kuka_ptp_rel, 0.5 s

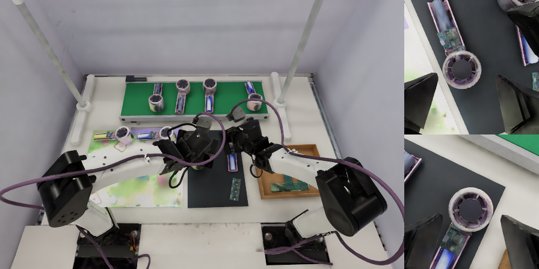R joints 30 86 39 12 5 -1, 344 -118 69, 74 34 -58, 46 -88 8, 78. L joints -55 91 59 -19 -20 -30, 261 14 94, 62 -28 -73, -32 -94 9, 78. Camera -113 9 851, 52 0 -86, 2 -100 2

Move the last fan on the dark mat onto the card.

R: PTP_REL {A1 -0.08, A2 4.68, A3 -0.13, A4 5.15, A5 0.04, A6 0.39}
R: GRIP(78.8)
L: PTP_REL {A1 0.96, A2 3.08, A3 -1.29, A4 4.64, A5 0.53, A6 0.66}
L: GRIP(78.9)
